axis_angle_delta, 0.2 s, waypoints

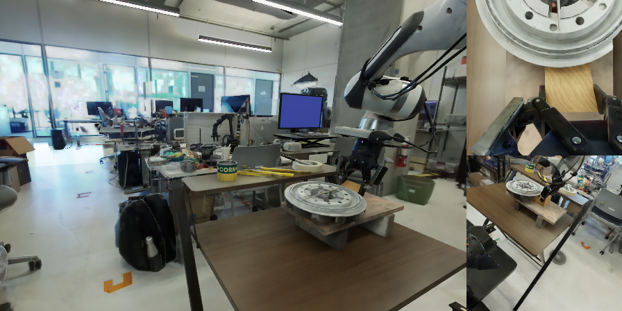R 703 -79 121, 0 34 -94, 100 9 4, 61. Camera 243 530 358, 89 -40 -20, -40 -91 2

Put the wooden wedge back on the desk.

position: 0.2 -2.5 0.9; rotation: 0.07 0.37 0.93 1.3; gripper: 2.1
